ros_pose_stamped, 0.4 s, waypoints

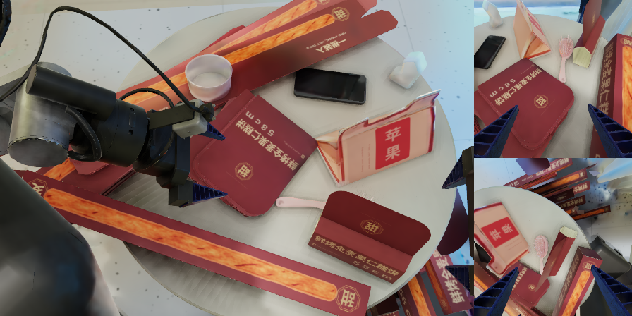R 403 -345 211, 16 12 -98, -80 -57 -20, 103. L 309 -25 125, 53 -59 -61, -75 -67 -1, 98. Camera 92 -240 777, 33 28 -90, 63 -77 0
right_pose: {position: {x: 0.4029, y: -0.3449, z: 0.2113}, orientation: {x: -0.884, y: 0.456, z: -0.046, w: 0.092}}
right_gripper: {position: 0.1034}
left_pose: {position: {x: 0.3090, y: -0.0253, z: 0.1251}, orientation: {x: 0.818, y: -0.368, z: 0.404, w: 0.178}}
left_gripper: {position: 0.0981}

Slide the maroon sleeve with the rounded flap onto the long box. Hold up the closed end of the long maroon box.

right_pose: {position: {x: 0.3961, y: -0.3697, z: 0.1378}, orientation: {x: -0.801, y: 0.583, z: 0.089, w: 0.100}}
left_pose: {position: {x: 0.2447, y: -0.1023, z: 0.1111}, orientation: {x: 0.765, y: -0.472, z: 0.374, w: 0.229}}
left_gripper: {position: 0.0972}
